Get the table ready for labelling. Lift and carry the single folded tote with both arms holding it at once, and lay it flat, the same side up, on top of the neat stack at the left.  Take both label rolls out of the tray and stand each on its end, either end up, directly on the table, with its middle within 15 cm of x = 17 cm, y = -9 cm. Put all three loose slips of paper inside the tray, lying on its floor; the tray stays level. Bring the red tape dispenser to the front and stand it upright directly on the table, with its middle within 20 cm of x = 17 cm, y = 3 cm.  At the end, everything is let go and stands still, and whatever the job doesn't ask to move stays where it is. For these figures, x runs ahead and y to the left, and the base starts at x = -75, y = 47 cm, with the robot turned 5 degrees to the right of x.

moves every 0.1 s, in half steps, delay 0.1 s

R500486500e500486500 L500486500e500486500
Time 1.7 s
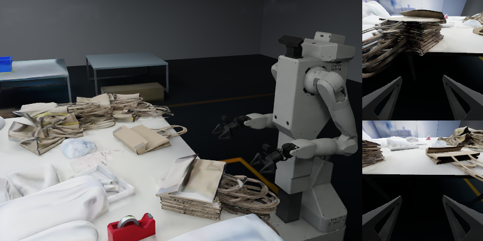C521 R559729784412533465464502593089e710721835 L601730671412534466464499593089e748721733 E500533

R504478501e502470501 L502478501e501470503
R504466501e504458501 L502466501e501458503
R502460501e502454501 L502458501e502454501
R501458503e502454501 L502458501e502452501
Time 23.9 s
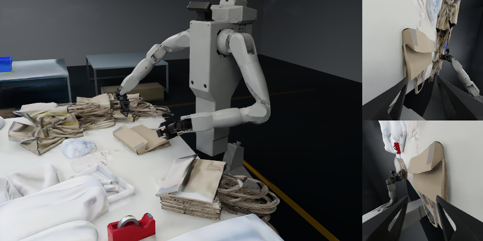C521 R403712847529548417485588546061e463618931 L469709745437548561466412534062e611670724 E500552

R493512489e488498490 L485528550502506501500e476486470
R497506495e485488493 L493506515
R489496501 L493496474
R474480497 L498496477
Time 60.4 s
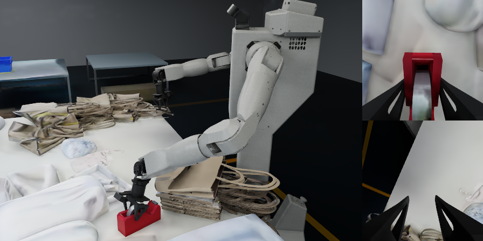C521 R472685798512599489433500426056e572617817 L448731564476595478433500574062e548630535 E500552

L503500506
L502502504
L502502504
L503502506
L503500506
L503500506
L503500506
L503500506
L503500506
L492488501
L483476494
L460444480
L440416466
L427392457
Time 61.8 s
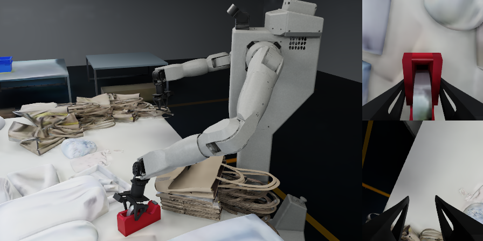C521 R472685798512599489433500426056e572617817 L448730565481597482435501576061e547628535 E500552

L404370450495498509490e478472498
L404370464495502511490e470464497
L420390484493508509490
L440412526494518505490
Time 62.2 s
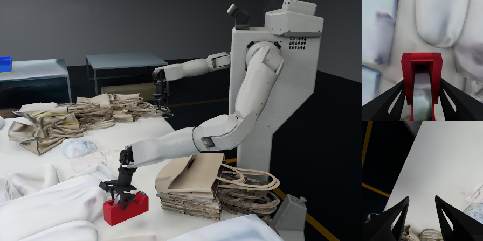C521 R472685798512599489433500426056e572617817 L433713561476595482437499578061e542625536 E500552

L450424556496524502490
L449430588499532506490
L450436614499538508490
L458448635501542508490e468518538
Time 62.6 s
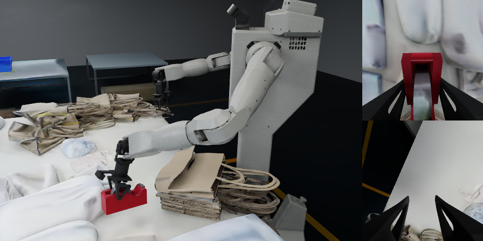C521 R472685797512599489433500426056e572617817 L430709573476596485453501588061e536622538 E500552

L471462642499544506490e464522544
L475470639499544506490
L474468637498544504490
L466458632499542506490
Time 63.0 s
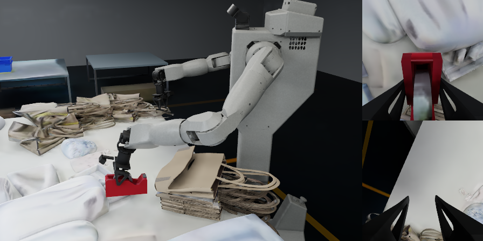C521 R472685798512599489433500426056e572617817 L429709605474596497487500599061e529627548 E500552

L456448633499540510490
L456450637499542510490
L460456639499542508490e432478563
L463458641499542508490e429470568
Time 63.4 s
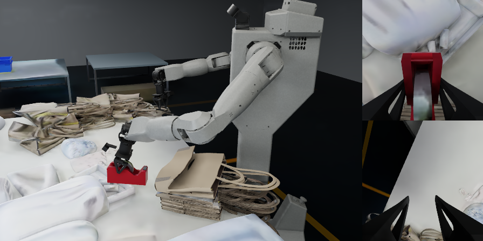C521 R472685798512599489433500426056e572617817 L427708629473596505514499599061e521629558 E500552

L458450639499544508490
L447438642499542512490
L449440644501542512490
L457450645501542510490e431454594
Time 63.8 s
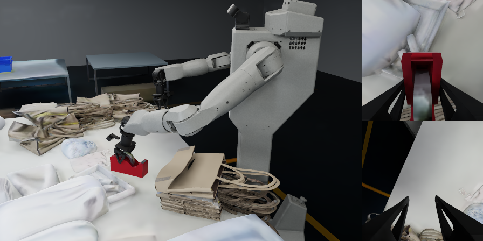C521 R472685798512599489433500426056e572617817 L425707660476596515547498588061e508627575 E500552

L465458644501542508490e432446600
L465454644501540510490
L459446647499538514490
L475452647501534512490
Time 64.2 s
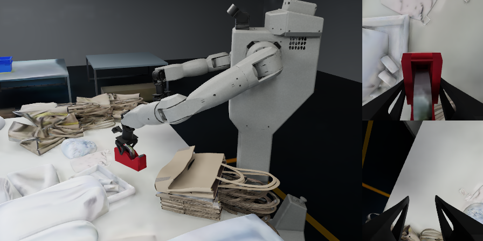C521 R472685798512599489433500426056e572617817 L425708686482596521571498571061e499622593 E500552

L495466643503530510490
L512480635503526508490
L522488630503522508490
L533494623501516508490
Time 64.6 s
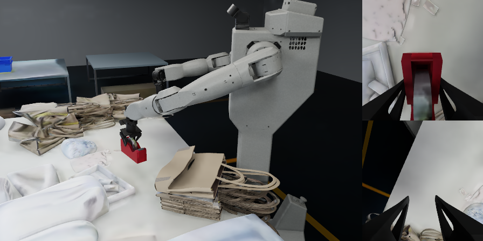C521 R472685798512599489433500426056e572617817 L430709708486596525582497557061e495621610 E500552

L541496622503512510490
L559506620503510508490e524536576
L571514617503508506490e532544575
L570522607502506504490
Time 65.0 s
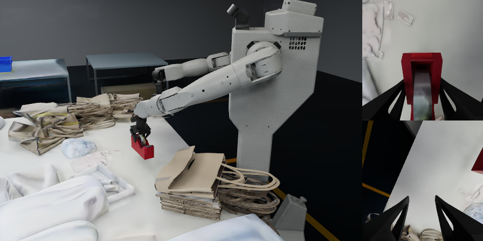C521 R472685798512599489433500426056e572617817 L442714730487596526587499550061e498626626 E500552

L567524600502506504490
L541518580503504506490
L521516562503502508490
L495520533501500508490
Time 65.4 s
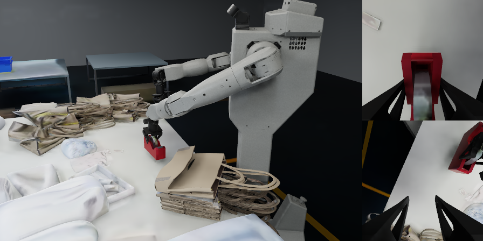C521 R472685798512599489433500426056e572617817 L458723747490596527589497546061e505633639 E500552

L481524514501498508490
L472518501501496508490e520518518
L472512501501498508490e520518514
L474508501501498508490
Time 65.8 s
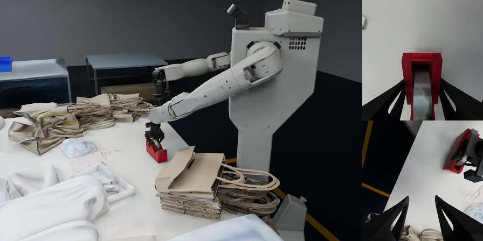C521 R472685798512599489433500426056e572617817 L459731750489596528589497545061e509637645 E500552

L478506500501498508490
L476504497501498508490
L474500499503498510490
L500500500500500500490 B500500500
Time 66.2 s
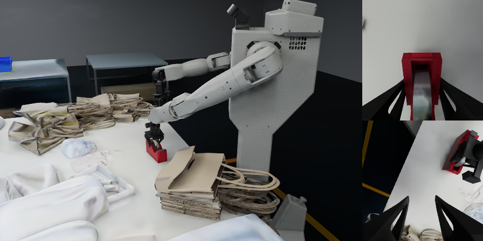C521 R472685797512599489433500426056e572617817 L459731750490596527589496545061e510638647 E500552

L500500500
L498494498
L496490498
L492490497
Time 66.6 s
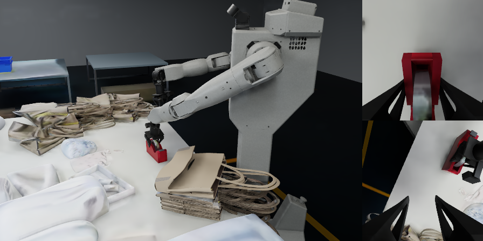C521 R472685797512599489433500426056e572617817 L459731751491596527589496545061e510637647 E500552

L494492497
L493494495500500504525
L494494497500500502525
L494494499500500502523
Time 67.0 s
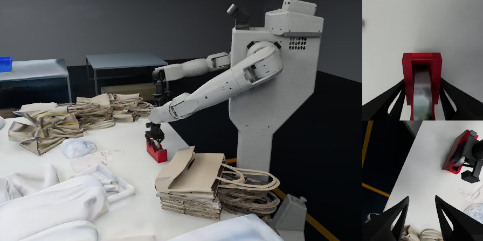C521 R472685797512599489433500426056e572617817 L460731751491596528590496544071e510638647 E500552

L487496495498498504506
L489498495
L494498497
L498498498
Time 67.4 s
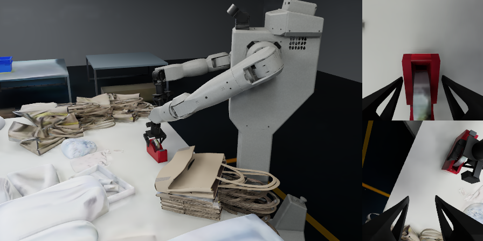C521 R472685797512599489433500426056e572617817 L460730751490596528589496544085e510638647 E500552

hold
L498496500
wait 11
L500482500
L502468500
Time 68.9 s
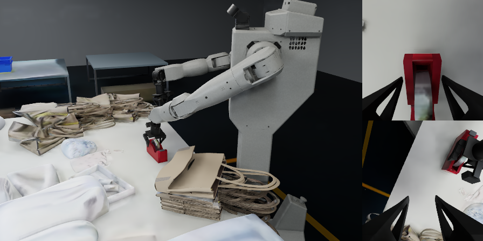C521 R472685797512599489433500426056e572617817 L459730751489596527589497545085e509637645 E500552

L504438500
L502414498
L498400484504498502500
L497400468507498505500
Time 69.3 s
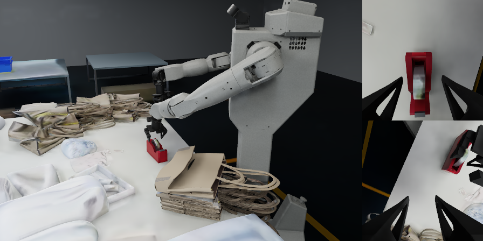C521 R472685797512599489433500426056e572617817 L461716752489595528589497545085e506635638 E500552

L503414433511496509500
L506428405513492513500
L523446371520486516500e492492314
L534452346526484519500e505488284
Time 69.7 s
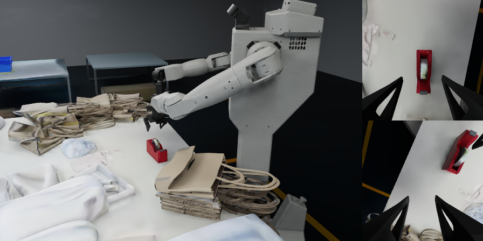C521 R472685797512599489433500426056e572617817 L460702743482592534588500547085e501631623 E500552

L542444325531484523500e525486262
L542428305535480528500e549486241
L550420284539478530500e577488222
L555414261542476534500e607486203
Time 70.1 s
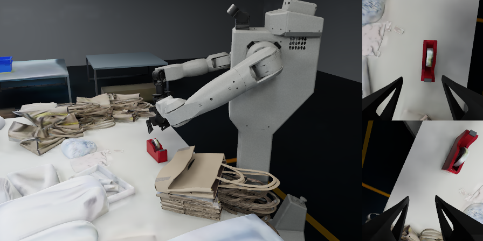C521 R472685797512599489433500426056e572617817 L464698727472586542586502552085e502631600 E500552

L561406242546474537500e638480190
L567396223551472541500e669468176
L573386205555470544500e698450169
L580376188557468548500e726430162
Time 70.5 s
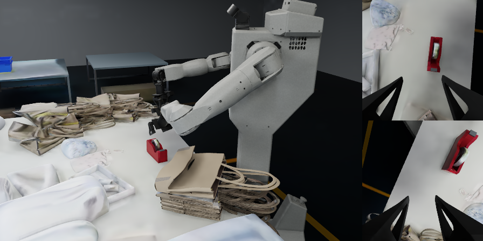C521 R472685797512599489433500426056e572617817 L466693710462578550582504557085e509631578 E500552

R500494500e500498502 L586368169560466550500e752408162
R504496500e502506504 L590374171560468552500e759400175
Re501508508 L590392189555470548500e748400204
R504506500e499506510 L596390188555472548500e754384218
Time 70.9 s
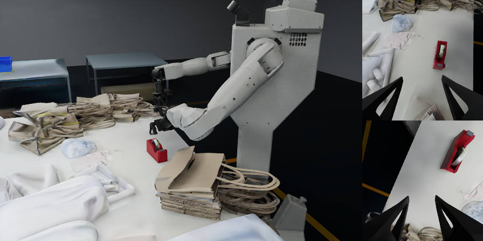C521 R471683797511599488433499426056e572615816 L468684692450566556577504564085e522628558 E500552

L591394215549476545500e735382248
R496498504e499508510 L593388215549476545500e737364264
Re499506510 L583392242545478544500e716366294
Re499506510 L582396262540480540500e698364318
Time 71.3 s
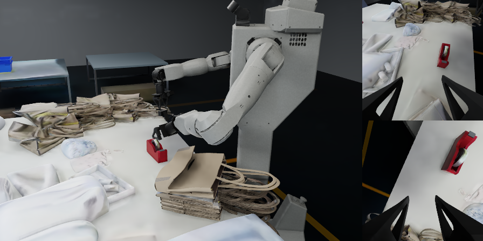C521 R472684797512599488433500426056e572615816 L472681673440554559572502570085e537623541 E500552

Re499506510 L580404282536484536500e682368342
Re499506510 L571418320529488529500e651384371
Re499506510 L559432357523490524500e618404401
Re499506510 L549450394514494517500e587426426
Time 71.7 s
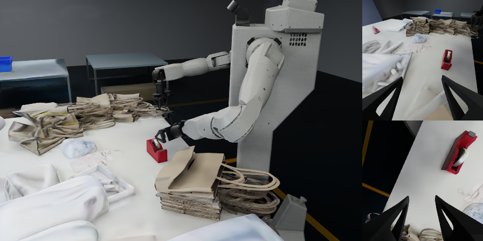C521 R472684797512599489433500426056e572615816 L478672652430538561566501575085e554612526 E500552

Re499506510 L537468430509496511500e555450452
Re499506510 L520488464e525478473
Re499506510 L507500493
Re499506510 L505500508
